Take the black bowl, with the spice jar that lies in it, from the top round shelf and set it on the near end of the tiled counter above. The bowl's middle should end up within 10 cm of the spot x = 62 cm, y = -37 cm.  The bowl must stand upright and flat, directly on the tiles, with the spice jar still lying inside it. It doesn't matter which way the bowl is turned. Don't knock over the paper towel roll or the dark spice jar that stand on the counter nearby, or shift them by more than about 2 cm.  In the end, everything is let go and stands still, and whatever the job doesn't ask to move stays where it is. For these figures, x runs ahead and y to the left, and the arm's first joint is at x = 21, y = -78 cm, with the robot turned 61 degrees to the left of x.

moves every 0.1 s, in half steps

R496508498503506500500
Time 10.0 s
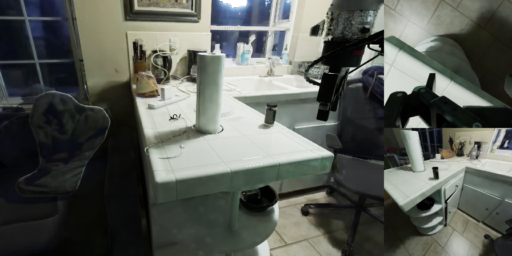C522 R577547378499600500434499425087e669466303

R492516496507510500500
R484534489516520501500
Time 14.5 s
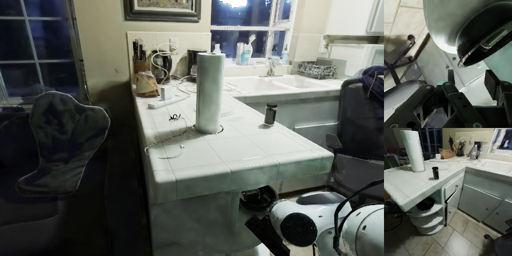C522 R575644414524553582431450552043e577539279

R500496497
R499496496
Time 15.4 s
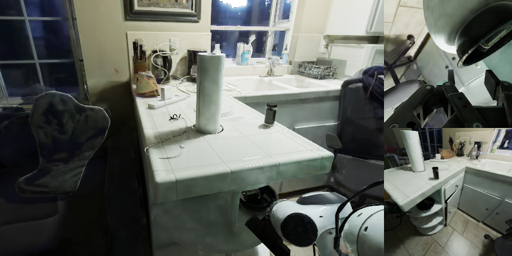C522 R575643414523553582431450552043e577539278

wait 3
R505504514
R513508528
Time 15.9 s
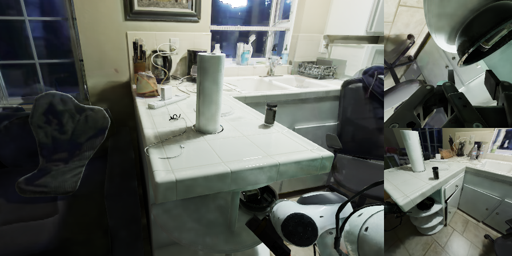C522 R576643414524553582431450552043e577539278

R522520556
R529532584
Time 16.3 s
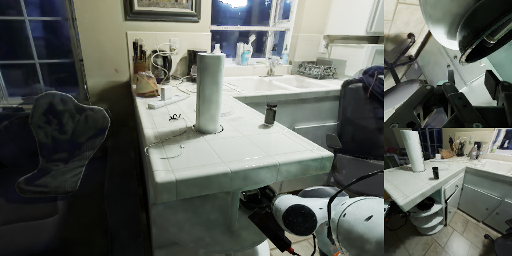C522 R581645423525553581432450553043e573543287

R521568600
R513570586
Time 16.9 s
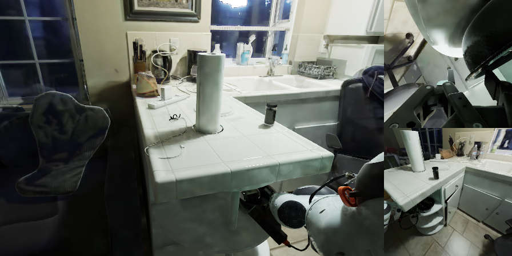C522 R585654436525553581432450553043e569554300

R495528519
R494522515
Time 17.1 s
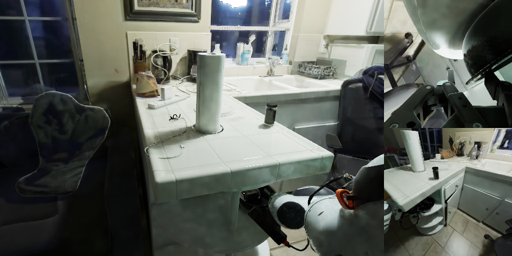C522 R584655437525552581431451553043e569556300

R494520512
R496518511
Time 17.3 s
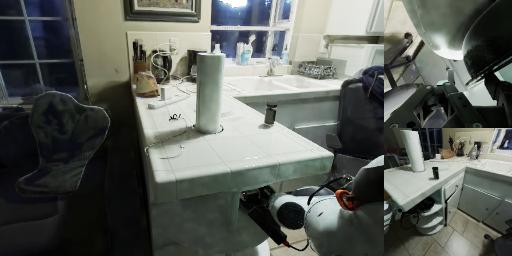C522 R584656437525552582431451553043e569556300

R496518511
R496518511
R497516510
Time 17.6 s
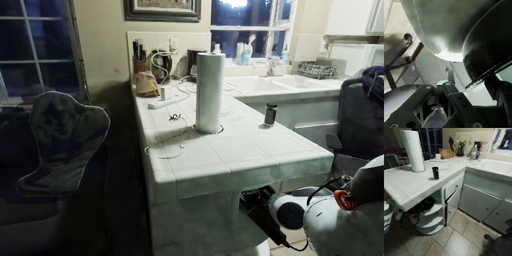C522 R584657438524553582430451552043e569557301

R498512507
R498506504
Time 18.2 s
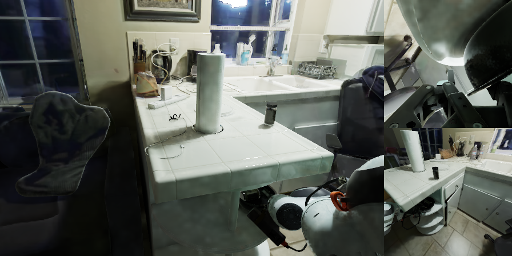C522 R584658439524553581431450552043e569558302

R500494497
R500494497
R502494499
R502494499
R502494499
R500494497
R500496497
R500496497
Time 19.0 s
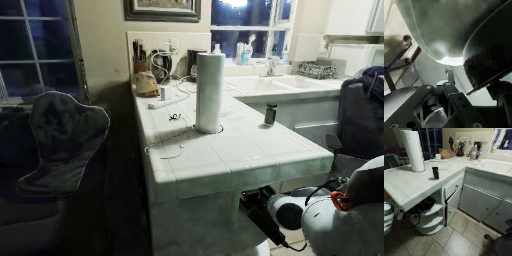C522 R584658439524553582431450552043e569558302

hold
hold
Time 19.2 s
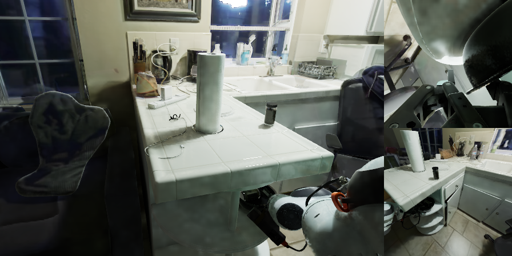C522 R584658439524553582430450552043e569558302

hold
hold
hold
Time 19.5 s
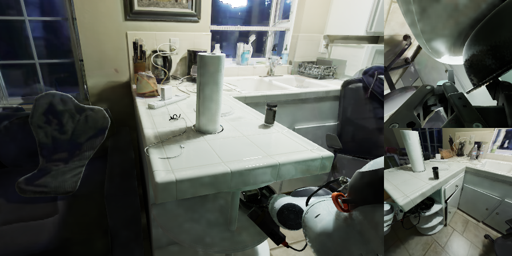C522 R584658439524553582430450552043e569558302

R500500500500502500460
R500500500500502500460
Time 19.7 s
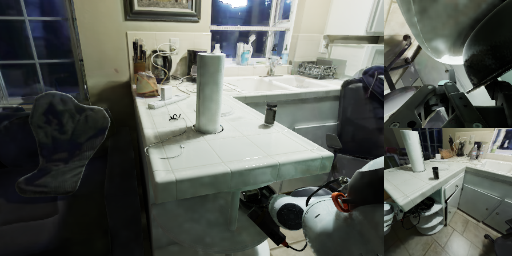C522 R584658439524553582430450552041e569558302

R500500500500502500460
R500500500500500500470
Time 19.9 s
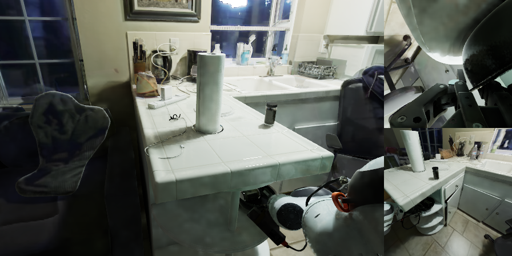C522 R584658439523553582431450552016e569558302

R502500499500500500480
R503500500500502500488
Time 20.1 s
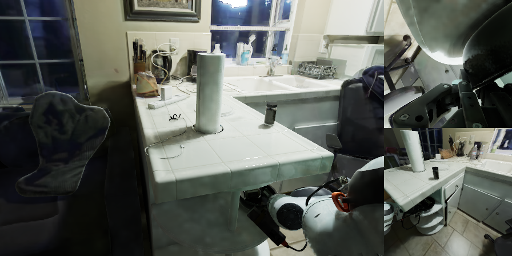C522 R584658439523553582430450552012e569558302

R503500500500502500488
R503500500500502500488
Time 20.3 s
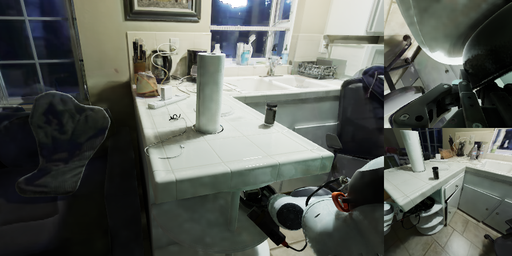C522 R584658439524553582431450552012e569558302

hold
hold
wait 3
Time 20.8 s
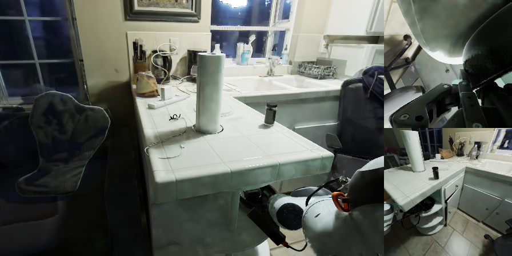C522 R584658439524552582431450552012e569558302

hold
hold
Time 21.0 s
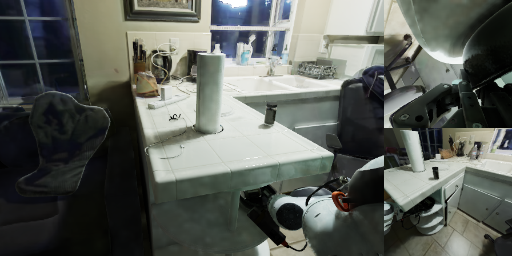C522 R584658439524553582431450552012e569558302

hold
R504494495
R509488488500502500490
R514482469499508498490
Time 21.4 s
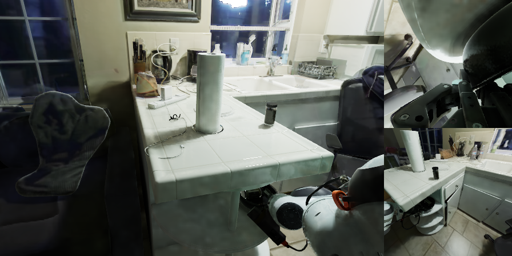C522 R585657438525553581431450553012e569557301

R516478452499514498490
R513478422499524498490
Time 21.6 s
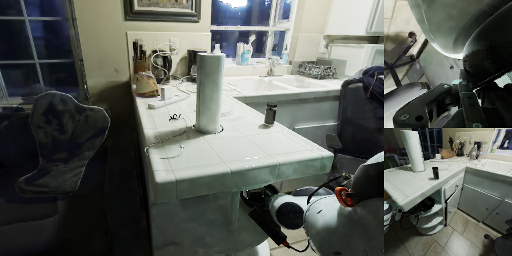C522 R586656436529553580433451556012e569554300

R511480402499530498490
R507480377498536501490
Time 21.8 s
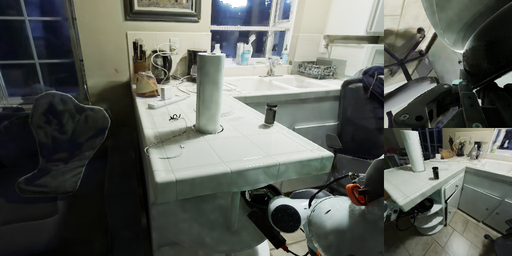C522 R587655429535552577438451561012e570549295

R505478361498538501490
R501472349497542500490e545426398
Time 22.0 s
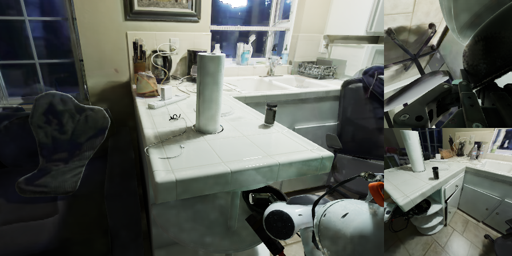C522 R587654419543552573445451568012e572543289

R498468343497542500490e552432397
R485460345497540500490
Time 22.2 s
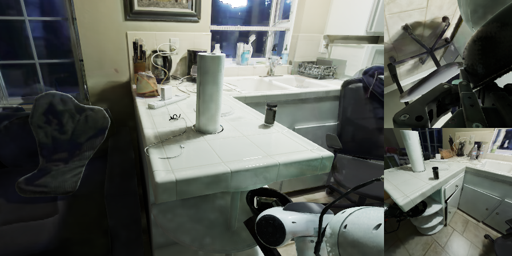C522 R587651407552553567454451574012e576538281

R476454350496536498490
R460444362497534500490e557452426
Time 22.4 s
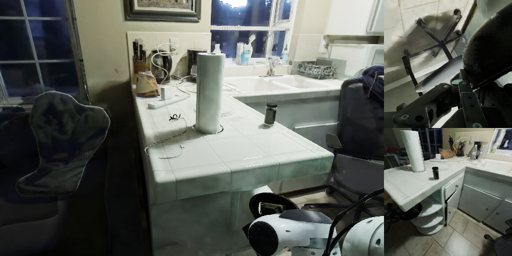C522 R585648395558553562460452578012e580533275

R447438372498534501490e554464436
R436432380500532503490
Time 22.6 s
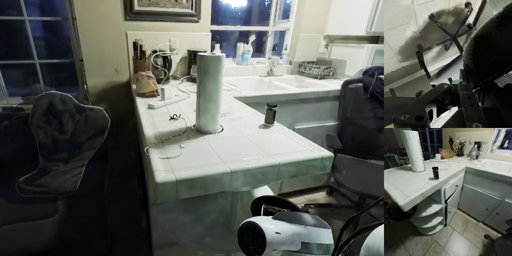C522 R582643385564553556468453582012e584529270

R430430385501530502490
R428428389501530502490e535496461
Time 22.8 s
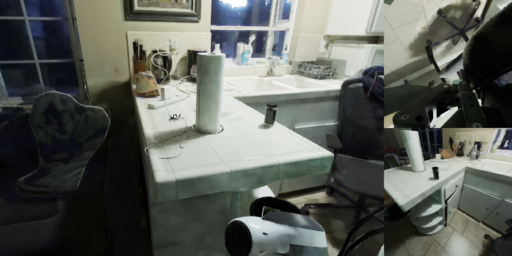C522 R577638375568553550474453584012e588526267

R426428390501532502490e529510465
R425426391503532500490
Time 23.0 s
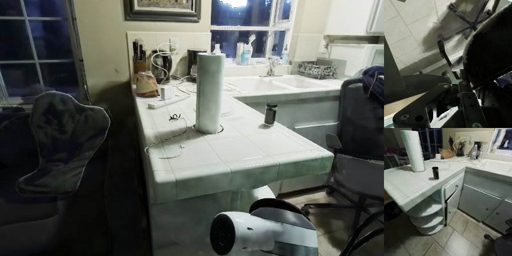C522 R572632366572554543483454587012e590525265

R426426393504532499490
R437420394504536499490e509530483
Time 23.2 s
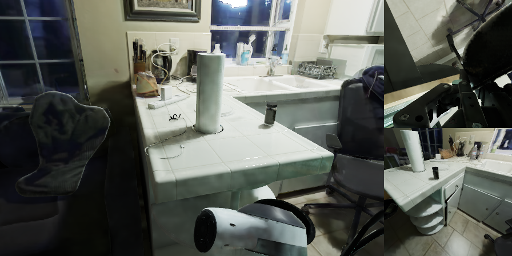C522 R568626357576554536491454588012e592524264

R449414393504540499490e508532484
R464394417504536499490
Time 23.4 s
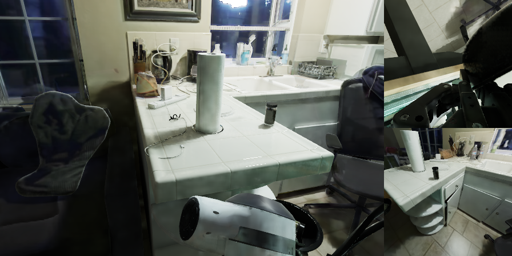C522 R565618348579555526501455589012e592523263

R476380438506530498490
R488368471506522498490e517524477
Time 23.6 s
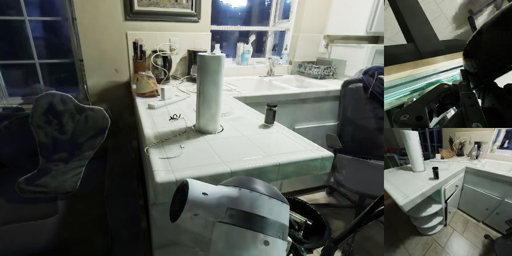C522 R564609343582554520509454588012e593522263

R497360490504516499490e516528475
R498356514504508499490
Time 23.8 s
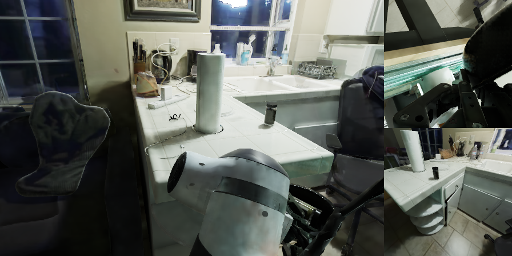C522 R564598342582555515515454588012e595520262

R499360531
R502368559505496496490e494534495
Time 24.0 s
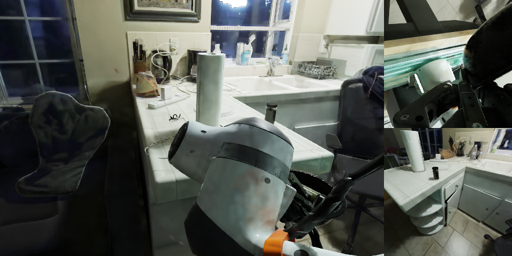C522 R564587344582556513517454587012e595519262

R505372579504494495490e479534506
R505396609505494494490
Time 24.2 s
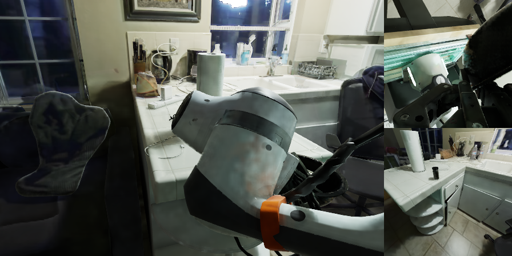C522 R565578349581557513518455587012e595519263

R506420634506494491490
R504450650506494491490
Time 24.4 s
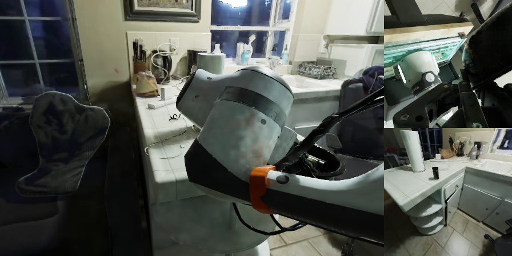C522 R566572358582557512519455587012e592518266

R500468666504492492490
R497482671504490492490
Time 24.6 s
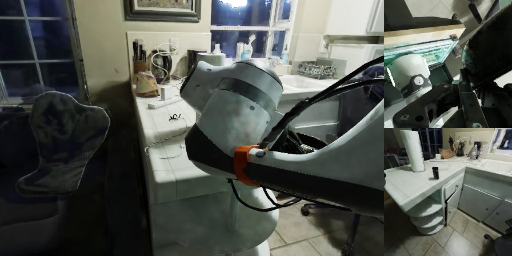C522 R568571369582557511520455587012e587519271

R497488671504490492490
R494498660506488491490e430554583
